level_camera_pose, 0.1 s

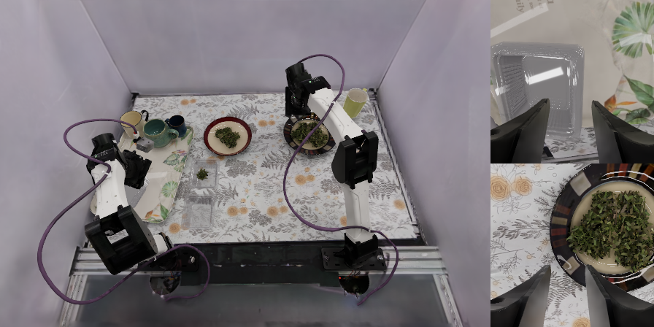R 170 788 686, 2 83 56, 100 -1 -3, 32. L -394 820 427, 2 90 44, 92 16 -36, 40. Camera 944, -2 86 51, 100 2 0
R543697422502583556600499497032 L401705357502590544592516464040

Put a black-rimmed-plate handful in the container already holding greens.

R543697422502583556600499497030
